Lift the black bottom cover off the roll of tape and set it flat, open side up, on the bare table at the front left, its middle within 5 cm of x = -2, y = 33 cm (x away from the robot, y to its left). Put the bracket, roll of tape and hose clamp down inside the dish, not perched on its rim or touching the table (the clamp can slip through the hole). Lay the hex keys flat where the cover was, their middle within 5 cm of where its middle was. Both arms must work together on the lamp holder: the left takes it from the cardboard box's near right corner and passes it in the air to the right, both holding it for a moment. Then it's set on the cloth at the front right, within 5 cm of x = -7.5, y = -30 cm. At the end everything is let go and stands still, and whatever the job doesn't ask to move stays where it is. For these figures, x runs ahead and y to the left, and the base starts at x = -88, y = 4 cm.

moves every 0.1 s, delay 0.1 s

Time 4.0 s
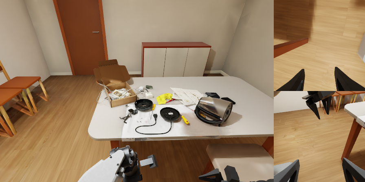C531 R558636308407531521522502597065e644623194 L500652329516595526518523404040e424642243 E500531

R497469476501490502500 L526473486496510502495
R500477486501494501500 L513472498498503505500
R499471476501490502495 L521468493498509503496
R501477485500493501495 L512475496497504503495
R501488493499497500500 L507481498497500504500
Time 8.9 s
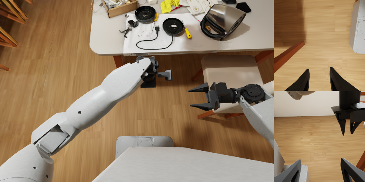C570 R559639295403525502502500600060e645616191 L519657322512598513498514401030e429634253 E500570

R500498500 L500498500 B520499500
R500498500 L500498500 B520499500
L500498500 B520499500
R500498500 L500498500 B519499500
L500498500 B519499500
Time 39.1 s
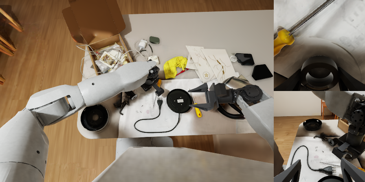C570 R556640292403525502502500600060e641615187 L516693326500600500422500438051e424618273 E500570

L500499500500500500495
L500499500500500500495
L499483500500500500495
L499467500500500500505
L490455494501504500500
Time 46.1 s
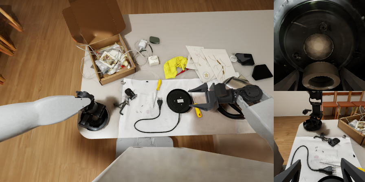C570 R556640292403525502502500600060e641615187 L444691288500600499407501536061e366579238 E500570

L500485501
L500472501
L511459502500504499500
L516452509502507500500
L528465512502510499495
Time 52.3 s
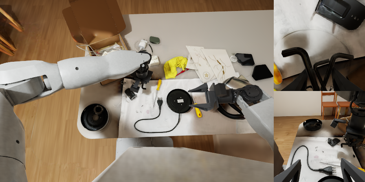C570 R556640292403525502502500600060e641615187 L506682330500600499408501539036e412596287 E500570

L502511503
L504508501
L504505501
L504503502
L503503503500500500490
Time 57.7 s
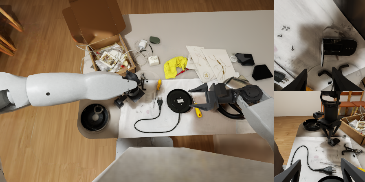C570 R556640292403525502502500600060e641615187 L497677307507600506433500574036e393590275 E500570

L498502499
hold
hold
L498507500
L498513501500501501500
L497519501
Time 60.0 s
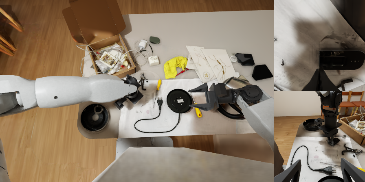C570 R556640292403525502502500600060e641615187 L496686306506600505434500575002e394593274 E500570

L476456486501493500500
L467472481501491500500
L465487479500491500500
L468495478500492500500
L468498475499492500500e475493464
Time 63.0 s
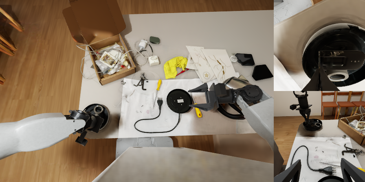C570 R556640292403525502502500600060e641615187 L448678271503600508407500537002e360571227 E500570

L500497500
L500498500
hold
hold
L500498500
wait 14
L501504501500499500500
L501510502
L501514503499498499500
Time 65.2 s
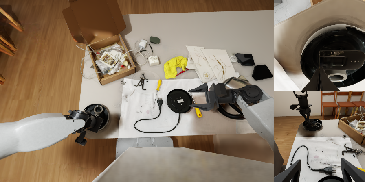C570 R556640292403525502502500600060e641615187 L447679271503600508407499537002e360571227 E500570

L504514503
L503508501500499499523
L503503500500500500523
L503500500500500500516
L503499499
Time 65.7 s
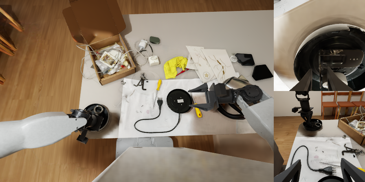C570 R556640292403525502502500600060e641615187 L447684273503600508407500535023e361573228 E500570

L503499499
L502499499
L502499499
L502483501500499499500
L502467503500498500500
L508468515501491499500
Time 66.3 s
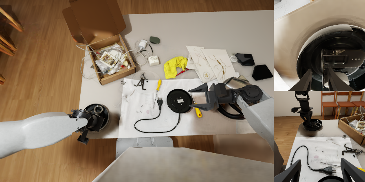C570 R556640292403525502502500600060e641615187 L448682272503600507406501535024e361574228 E500570

L510476532504485500500
L510487526503489499500
L517494523502489498505
L516498529503484499505
L512500523502489499500
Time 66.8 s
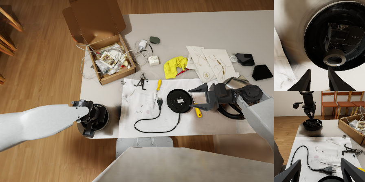C570 R556640292403525502502500600060e641615187 L453674283500599511400499510028e363576233 E500570

L517497526503489498500
L515498530502484499500e514522514
L510499523502489500500e511517510
L517500521502489498505
L517503520501485499505
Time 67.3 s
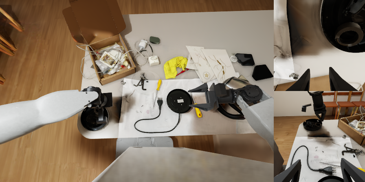C570 R556640292403525502502500600060e641615187 L460673296500599517400501491029e369585239 E500570

L511500520501488499500
L517498525502489498500
L516498529502484499500
L511498524503488500500
L518496525503489498505
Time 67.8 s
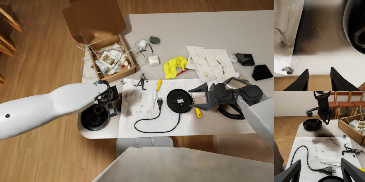C570 R556640292403525502502500600060e641615187 L465675305496598517406502467032e375593246 E500570

L517497528503485498505
L511499522501488499500
L516497525502489499500
L515498528502485499500
L512498524502488499500
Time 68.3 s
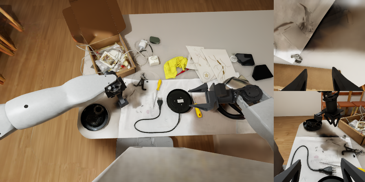C570 R556640292403525502502500600060e641615187 L472676318492598520417504444036e384601253 E500570

L514498521502491498500
L511500519502490499500e517512508
L508502519501490500500e517512507
L509500514501494499500
L506504507501497500505
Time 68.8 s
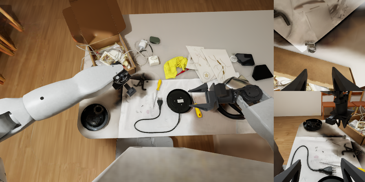C570 R556640292403525502502500600060e641615187 L477675327491597522426508433036e391606257 E500570

L501508504500498500505
L498508504
L499506504
L501505504501499500500
L501505504
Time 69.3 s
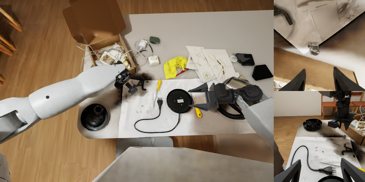C570 R556640292403525502502500600060e641615187 L477679330490597522428508431040e394608258 E500570

L501506503
L500503502
hold
hold
hold
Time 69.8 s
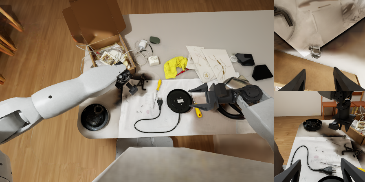C570 R556640292403525502502500600060e641615187 L478681330490597522429509430040e395609258 E500570

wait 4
L501508503501501501500
L502515505502502502500
L503516503
L503513501
L500510503
L499508503501501500500
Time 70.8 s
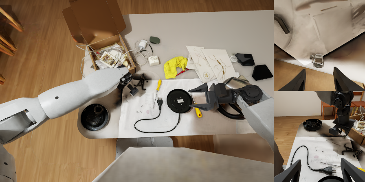C570 R556640292403525502502500600060e641615187 L478688332489596524427509432041e397611258 E500570

L499506502
L499506501
L499507500
L500506501
L500504500
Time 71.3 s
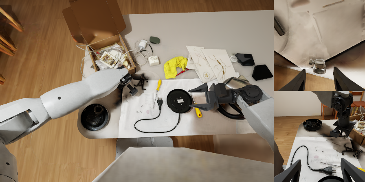C570 R556640292403525502502500600060e641615187 L478692333489596525427510432041e398612258 E500570

L500501500500501501495
L500499500500501501495
L500498500499500500490
L500498500499500500490
L500498500500500500490
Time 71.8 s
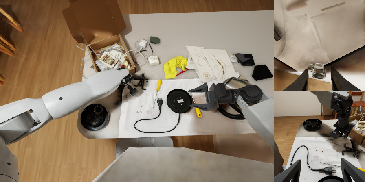C570 R556640292403525502502500600060e641615187 L478693333489596525426509433027e399613258 E500570

L500498500500500500490
L500498500500500500490
L501498500500500500490
L500498501500500500495
L500498500500500500495
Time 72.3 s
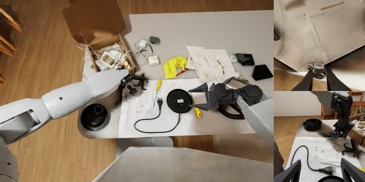C570 R556640292403525502502500600060e641615187 L478693333489596525426509433020e399613258 E500570

L500498500500500500495
L500498500500500500505
L500498500
hold
hold
hold
L500498500
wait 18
L501483496
L502468491
L493461480499499498500
L477460474498497497500
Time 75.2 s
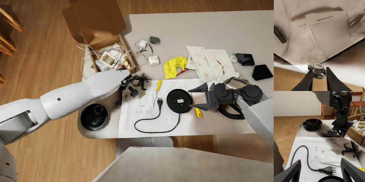C570 R556640292403525502502500600060e641615187 L480685328490597523426509433020e395610256 E500570

L465476472496496498500
L462493472496496499500
L465502471495496499500
L478502478496497500500
L479500481497498499500
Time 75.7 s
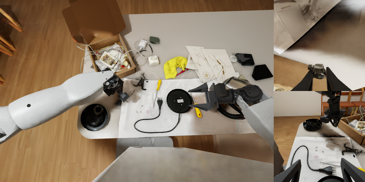C570 R556640292403525502502500600060e641615187 L464680316491598515431505428020e382601247 E500570

L475497481497497498500
L470496476496497498500
L473500481497498500500
L476500481497498499500
L476499477497498498500
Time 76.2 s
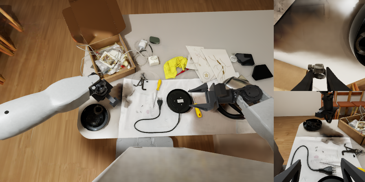C570 R556640292403525502502500600060e641615187 L454679309493599512434505425020e374594240 E500570

L472498473496497498500
L474499482497497500500
L475499483497498499500
L476498480497498497500
L472498475496497498500
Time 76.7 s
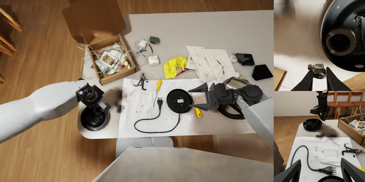C570 R556640292403525502502500600060e641615187 L445679300498600507437504422020e367586233 E500570

L473500480496498501500
L481503486498499500500
L489506488499499499500
L489508487
L488506489498499500500
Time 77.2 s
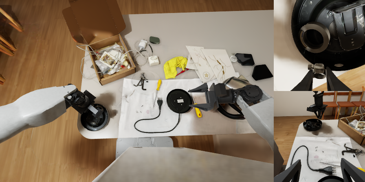C570 R556640292403525502502500600060e641615187 L436680293499600503440502420020e363578227 E500570

L490505491
L491504494
L492503494499499500500
L493503494
L493503494499499499500
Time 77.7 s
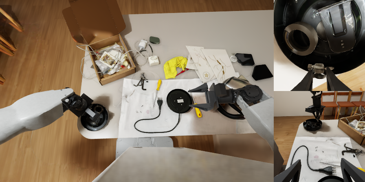C570 R556640292403525502502500600060e641615187 L432683290500600502440501420020e362576225 E500570

L493503494
L494502495
L496500497
L498499499
L498499499
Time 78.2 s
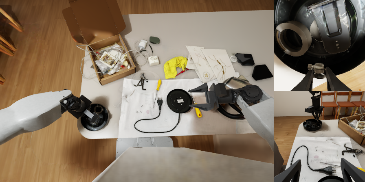C570 R556640292403525502502500600060e641615187 L431684288500600501441501419020e361575224 E500570

L498499499
L499499499
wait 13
L500498500
L500498500
hold
L500498500
hold
L500498500
L500505500
L500512499
L500516498499501500500
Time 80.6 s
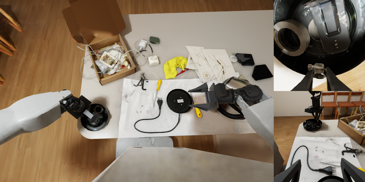C570 R556640292403525502502500600060e641615187 L430685288500600501441501419020e361575224 E500570

L503517498
L504509500500501500514
L503503500500500500508
L502499501
L502498501
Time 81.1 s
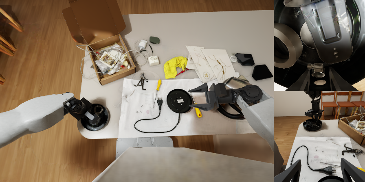C570 R556640292403525502502500600060e641615187 L429691287500600500441500419029e362578224 E500570

L502498501
L502498501
L502484501
L501469500
L504454508501502499500
L503446519502502499500
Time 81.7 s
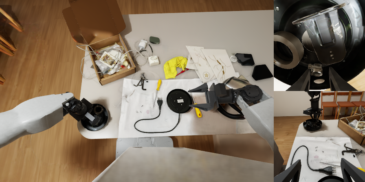C570 R556640292403525502502500600060e641615187 L431683285501600497440498420028e362576225 E500570

L510459531503504497500
L516477533502505496500
L518487533502505496500
L522492533501506495500
L521494534501506495500
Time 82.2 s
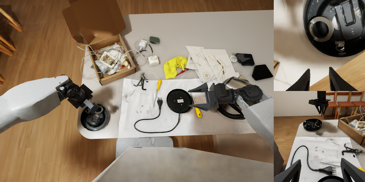C570 R556640292403525502502500600060e641615187 L437671299506600500434504425028e362575229 E500570

L521495537502505495500
L514495525502503496500
L514495523502503497500
L515496527501505496500e513518514
L518496535501506496500e516522518
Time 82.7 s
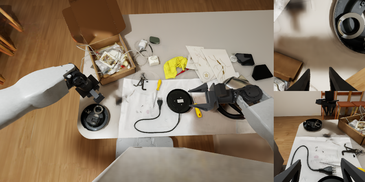C570 R556640292403525502502500600060e641615187 L445671311512599501429509430028e367583236 E500570

L517496524501503496500
L515496521501503497500
L515496527501505496500
L516496534501506496500
L515494524502503496500
